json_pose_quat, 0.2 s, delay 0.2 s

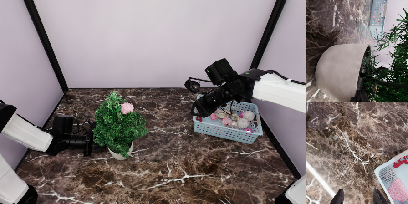R 327 -163 199, 41 40 -82, 70 -71 0, 41. L 258 194 71, 19 -92 -33, 9 -32 94, 0. Camera -179 0 668, 76 1 -65, 1 -100 -1
{"right": {"position": [0.327, -0.163, 0.199], "rotation": [0.113, -0.883, -0.362, -0.277], "gripper": 0.041}, "left": {"position": [0.258, 0.194, 0.071], "rotation": [0.576, 0.811, 0.091, 0.052], "gripper": 0.000}}

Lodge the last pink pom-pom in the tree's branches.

{"right": {"position": [0.368, -0.266, 0.160], "rotation": [-0.008, -0.941, -0.316, -0.119]}, "left": {"position": [0.255, 0.198, 0.058], "rotation": [0.557, 0.821, 0.117, 0.040], "gripper": 0.001}}
